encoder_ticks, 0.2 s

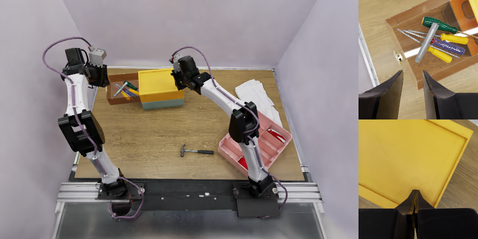R joints 35 132 122 -27 1 -1, 509 56 164, 65 46 -61, 58 -82 0, 0. L joints 19 109 104 -45 26 25, 475 401 218, 68 -23 -69, -29 -96 2, 27. Camera -156 50 961, 49 -1 -87, 0 -100 1
2452,3553,3440,1740,2054,2041,0,2262,3288,3232,1538,2347,2334,27

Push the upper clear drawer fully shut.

2451,3557,3440,1719,2052,2043,0,2262,3288,3232,1538,2347,2334,27
